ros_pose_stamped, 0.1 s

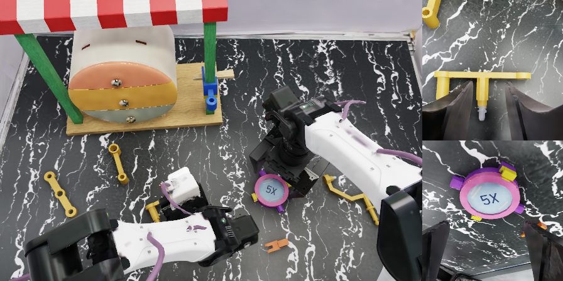R 289 -130 67, 4 -3 -100, -62 -79 0, 89. L 243 86 56, 80 45 -40, 49 -87 2, 38. Camera -7 10 853, 44 1 -90, 3 -100 0
right_pose: {position: {x: 0.2892, y: -0.1301, z: 0.0675}, orientation: {x: 0.945, y: -0.327, z: 0.021, w: 0.007}}
right_gripper: {position: 0.0889}
left_pose: {position: {x: 0.2429, y: 0.0865, z: 0.0563}, orientation: {x: -0.808, y: -0.220, z: -0.531, w: 0.131}}
left_gripper: {position: 0.0380}

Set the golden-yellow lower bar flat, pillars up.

right_pose: {position: {x: 0.2882, y: -0.1299, z: 0.0684}, orientation: {x: 0.946, y: -0.324, z: 0.014, w: 0.006}}
right_gripper: {position: 0.0894}
left_pose: {position: {x: 0.2408, y: 0.0949, z: 0.0647}, orientation: {x: -0.804, y: -0.211, z: -0.539, w: 0.139}}
